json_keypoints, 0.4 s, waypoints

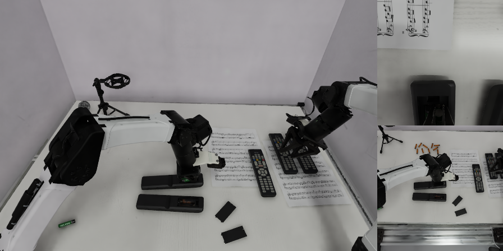R 330 -309 135, 0 50 -87, 0 87 50, 44. L 299 -12 36, 3 -22 -97, -100 -5 -2, 9. Camera -176 7 670, 76 0 -65, 1 -100 2
{"right": {"points": [330.2, -368.5, 239.2, 330.2, -336.6, 119.2, 330.1, -281.2, 150.9]}, "left": {"points": [294.9, 15.2, 152.7, 284.1, -12.5, 35.5, 313.0, -11.1, 36.1]}}

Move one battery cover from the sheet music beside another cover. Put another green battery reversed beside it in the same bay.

{"right": {"points": [330.2, -368.5, 239.2, 330.2, -336.4, 119.3, 330.1, -280.9, 151.2]}, "left": {"points": [294.6, 15.8, 155.6, 275.6, -11.3, 38.1, 319.9, -9.1, 38.8]}}
